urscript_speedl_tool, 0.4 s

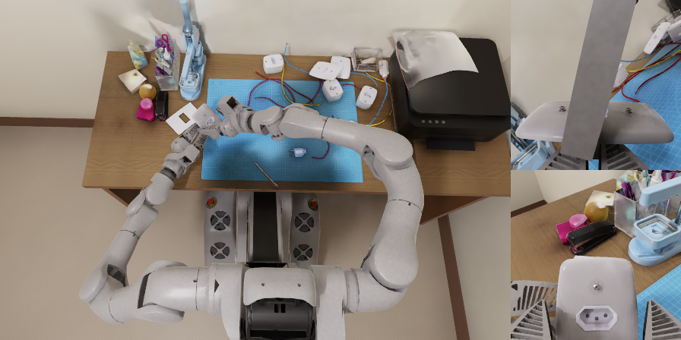R -144 1132 597, -65 66 37, 56 10 82, 99. L -162 1167 605, 45 16 88, 68 57 -45, 12. Camera 1252, 2 94 34, 100 -2 0

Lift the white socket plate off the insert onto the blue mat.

speedl(in_tool([-0.001, 0.002, 0.000, 0.00, 0.00, 0.00]), a=5) # right
rq_move(43) # right
speedl(in_tool([0.000, 0.000, 0.000, 0.00, 0.00, 0.00]), a=5) # left
rq_move(255) # left
